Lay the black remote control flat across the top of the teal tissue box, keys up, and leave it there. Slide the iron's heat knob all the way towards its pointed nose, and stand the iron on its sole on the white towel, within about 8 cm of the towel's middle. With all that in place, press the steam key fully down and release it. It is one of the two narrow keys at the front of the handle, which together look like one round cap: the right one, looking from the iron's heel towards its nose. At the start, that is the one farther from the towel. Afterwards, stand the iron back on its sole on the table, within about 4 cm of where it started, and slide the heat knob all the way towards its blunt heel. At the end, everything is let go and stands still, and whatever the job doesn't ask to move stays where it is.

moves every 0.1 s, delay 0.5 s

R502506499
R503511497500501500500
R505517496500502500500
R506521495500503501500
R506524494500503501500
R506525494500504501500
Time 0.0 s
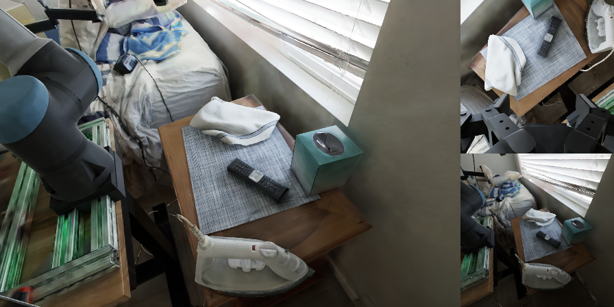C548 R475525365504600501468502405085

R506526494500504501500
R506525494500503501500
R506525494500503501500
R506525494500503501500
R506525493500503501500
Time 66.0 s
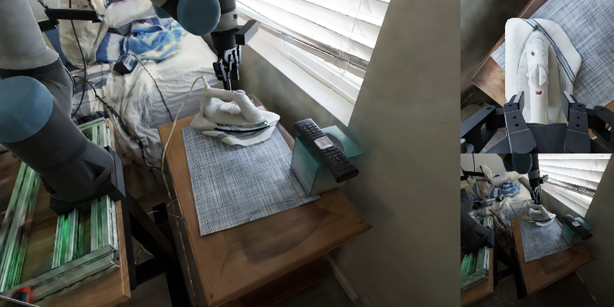C548 R490595410500600499457499410048

R495498504
R495498503
R496498503
R497499502
R498499502
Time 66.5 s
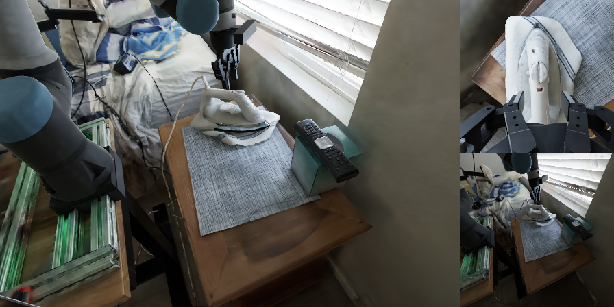C548 R489595410500600499457499410048

R498499501
R498499501
R498499501
hold
hold
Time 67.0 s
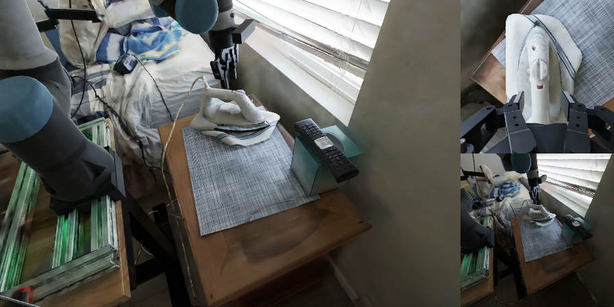C548 R488595411500600499457499410048

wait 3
R498506501501500500510
R496511503501499500510
R494516504501498500510
R492520505501497500510
R492518505
R494520504
R495522503
R497524502
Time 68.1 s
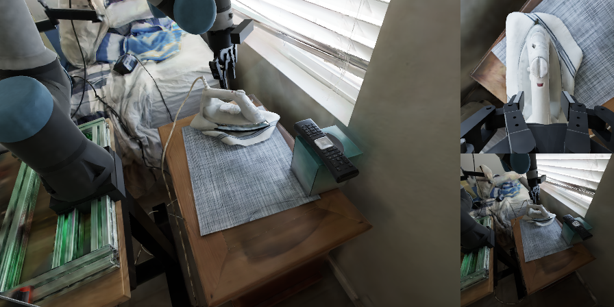C548 R487595412500600500458500409053

R497526502
R498522501
R498520501
R499517501
R499515500
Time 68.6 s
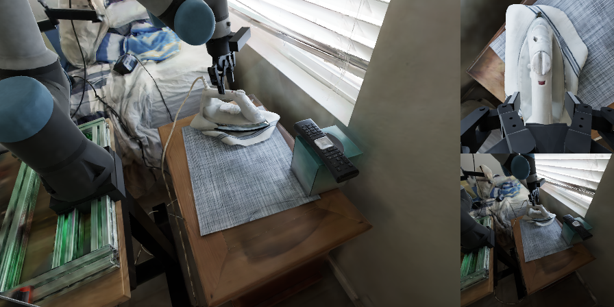C548 R485601413501600501460501408058

R499513500
R499510500500499501460
R500507500500499501460
R500505500500499501460
R500504500
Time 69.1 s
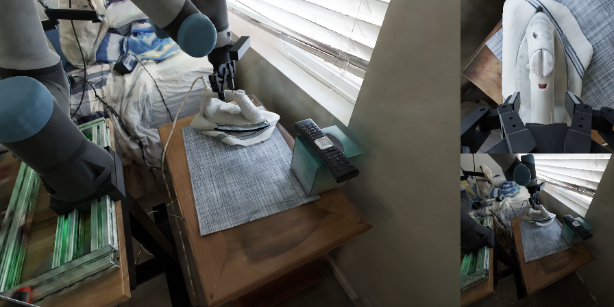C548 R484607413501600501460501408058

R500503500500500500460
R501502500500500500468
R501502500500500500467
R501502500500500500467
hold
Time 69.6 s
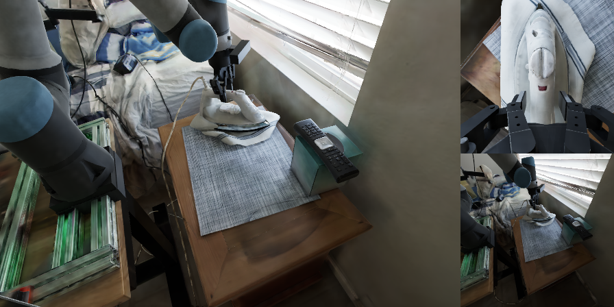C548 R484609413500600501461501408038

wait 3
R500496500
R500492500
R501483494
R501475488
R502467483
R502463479
R502470483
